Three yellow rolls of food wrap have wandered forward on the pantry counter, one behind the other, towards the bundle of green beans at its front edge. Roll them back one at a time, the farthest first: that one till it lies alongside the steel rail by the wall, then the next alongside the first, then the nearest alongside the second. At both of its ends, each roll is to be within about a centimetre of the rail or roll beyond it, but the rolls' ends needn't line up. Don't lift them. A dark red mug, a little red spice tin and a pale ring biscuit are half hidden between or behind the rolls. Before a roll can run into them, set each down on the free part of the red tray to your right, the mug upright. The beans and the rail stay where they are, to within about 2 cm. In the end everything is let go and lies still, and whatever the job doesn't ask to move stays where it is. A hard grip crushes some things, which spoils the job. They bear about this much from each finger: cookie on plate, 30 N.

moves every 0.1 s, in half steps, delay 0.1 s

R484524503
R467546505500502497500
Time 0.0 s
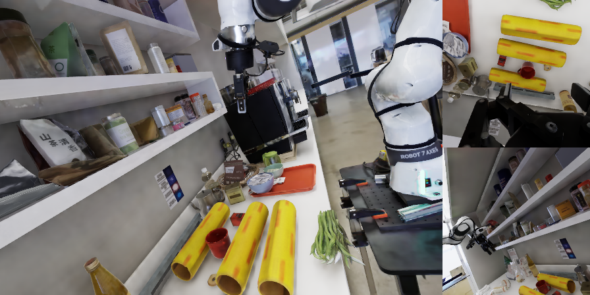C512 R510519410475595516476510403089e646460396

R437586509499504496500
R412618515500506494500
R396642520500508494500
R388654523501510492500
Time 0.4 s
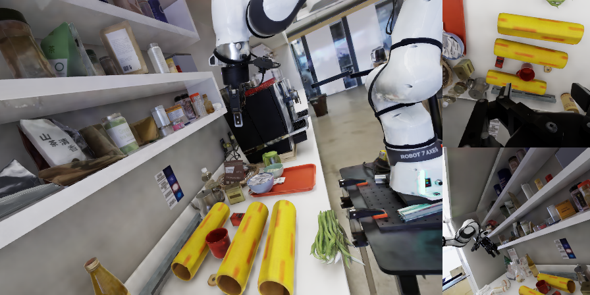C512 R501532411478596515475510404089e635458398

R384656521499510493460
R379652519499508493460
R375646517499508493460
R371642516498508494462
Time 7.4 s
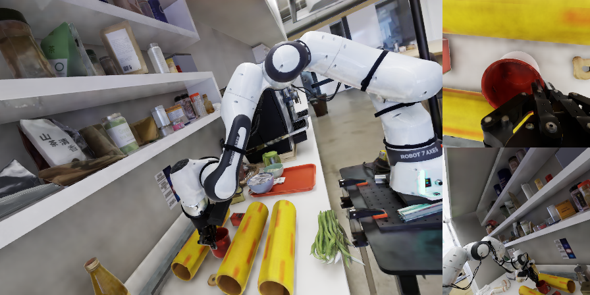C512 R444624420494599514465511407007e549498421

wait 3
R512482487
R523466478
R522436473
R516408479
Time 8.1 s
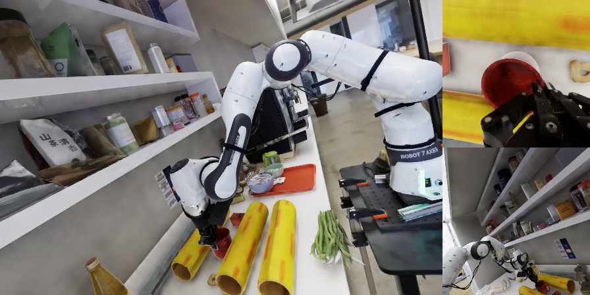C512 R447624418496599513466511407007e551496421

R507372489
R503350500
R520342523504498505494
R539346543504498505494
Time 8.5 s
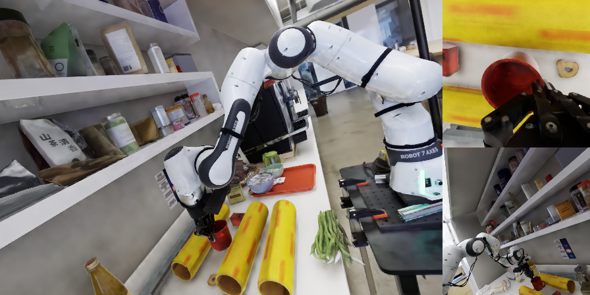C512 R448607416496599513465511407006e556488420

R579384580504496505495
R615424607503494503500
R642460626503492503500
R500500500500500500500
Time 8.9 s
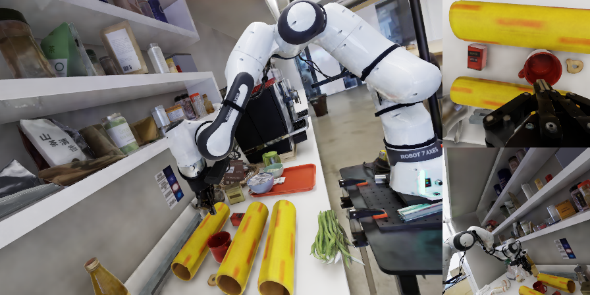C512 R460594429497599514467512406000e566477421

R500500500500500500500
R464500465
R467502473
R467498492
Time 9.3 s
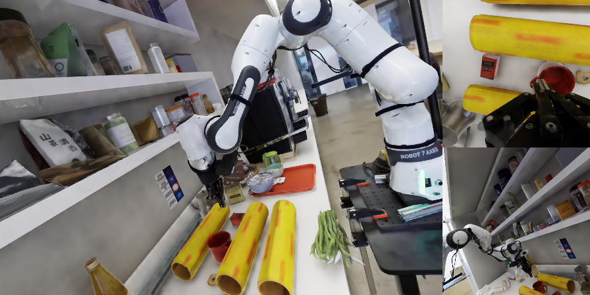C512 R464594429499599513469512406000e571473422

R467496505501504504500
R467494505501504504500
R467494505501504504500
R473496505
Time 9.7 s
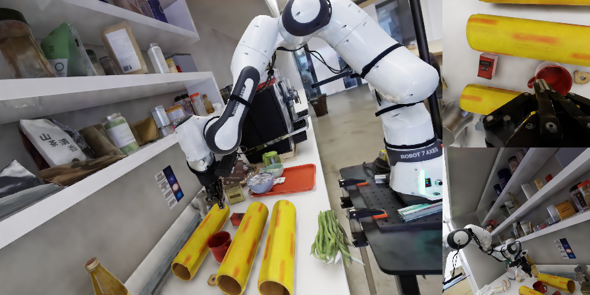C512 R463594429498599513469512406000e570474422

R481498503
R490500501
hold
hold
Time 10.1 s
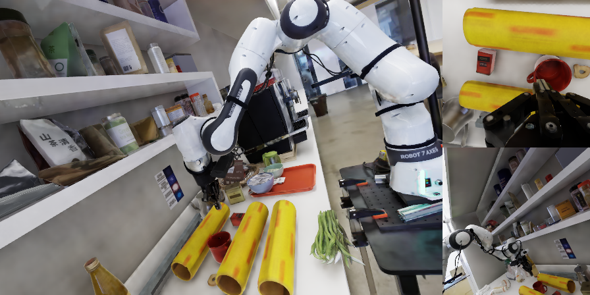C512 R460594429498599513467511406000e569475422

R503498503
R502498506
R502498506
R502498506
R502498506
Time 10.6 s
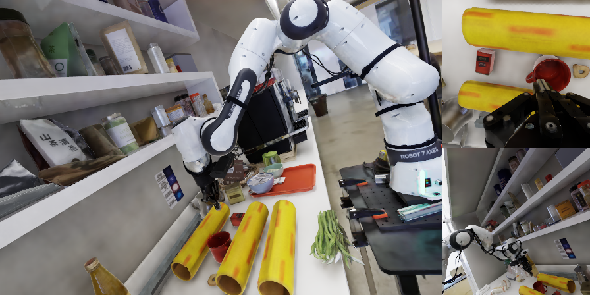C512 R460594429498599513467511406000e568475422

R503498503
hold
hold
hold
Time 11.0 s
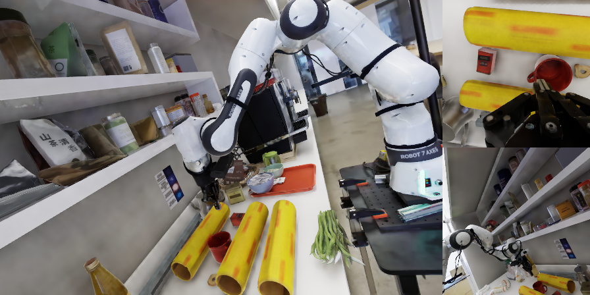C512 R460594429498599514468512406000e568475422

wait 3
R489518484500502500536
R476536466500502497536
R457562444500502497532
R440582430497504497523
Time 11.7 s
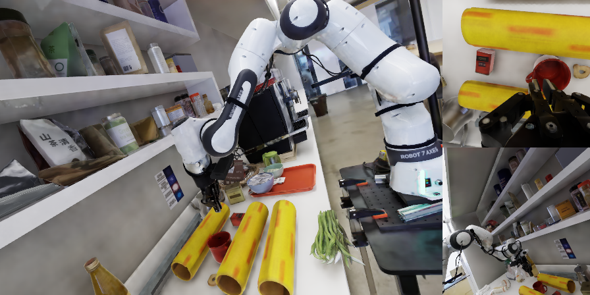C512 R459596426498599514467513407023e566478421

R429598426496504495513
R426604432496504495500
R435606455
R445604476
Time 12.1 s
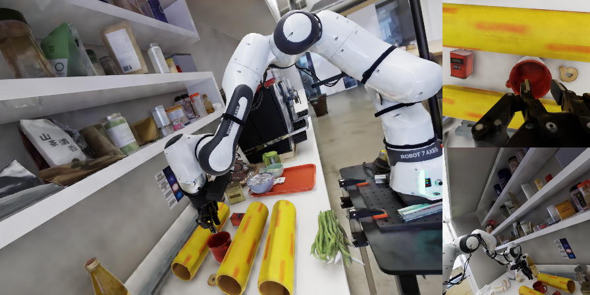C512 R452608415500599514466513407037e557486419

R462592493
R472582501
R477566501
R480554498
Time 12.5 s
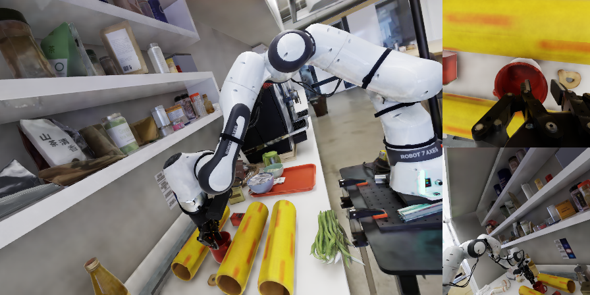C512 R450619414503599514466514407037e551494418

R480538496
R482526494
R482518494
R480516496
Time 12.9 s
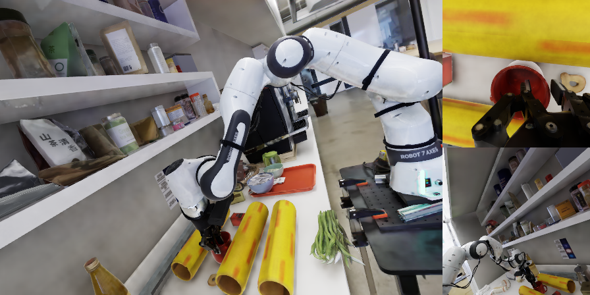C512 R450622414503599514466514407037e550496418

R480514496
R483516496
R486516496
R490512498
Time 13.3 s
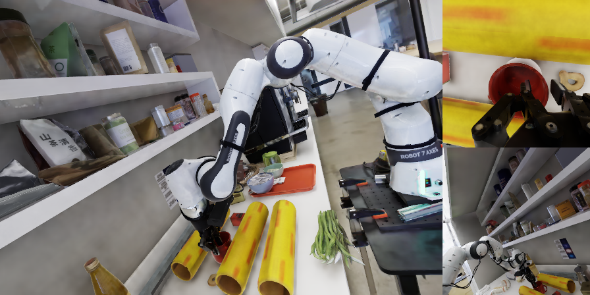C512 R449623414501599513465513407037e549497418

R494506500
hold
hold
hold
